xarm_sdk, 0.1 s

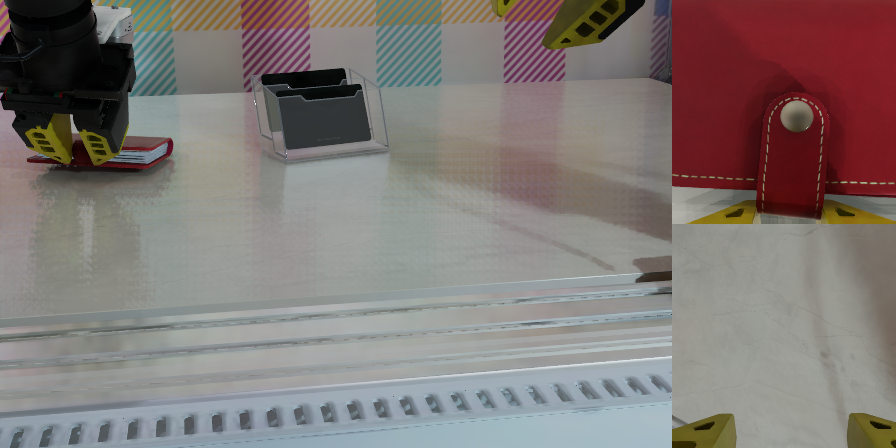R 209 -166 130, 18 53 -83, 5 -85 -53, 39. L 340 156 24, 49 -3 -87, -19 -98 -7, 20. Camera -390 60 180, 94 -14 -30, -15 -99 -1
right.set_servo_cartesian([208.6, -165.9, 130.4, -147.3, -10.1, -3.0])
right.set_gripper_position(357)
left.set_servo_cartesian([340.2, 155.9, 23.9, -175.3, -29.2, -13.2])
left.set_gripper_position(179)

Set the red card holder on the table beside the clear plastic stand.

right.set_servo_cartesian([208.4, -165.9, 130.2, -147.4, -10.1, -2.9])
right.set_gripper_position(367)
left.set_servo_cartesian([351.2, 141.5, 22.1, -179.4, -31.6, -12.7])
left.set_gripper_position(82)
